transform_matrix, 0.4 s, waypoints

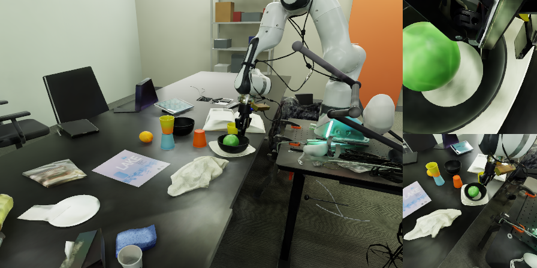R 426 -29 65, 6 20 -98, -30 -93 -21, 28. Camera 98 1264 614, 37 -85 -38, -92 -39 -1
matrix: 0.952 -0.301 0.056 0.426 -0.306 -0.930 0.203 -0.029 -0.009 -0.211 -0.977 0.065; gripper: 0.028

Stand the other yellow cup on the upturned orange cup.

matrix: 0.949 -0.309 0.061 0.434 -0.315 -0.927 0.203 -0.047 -0.006 -0.212 -0.977 0.105
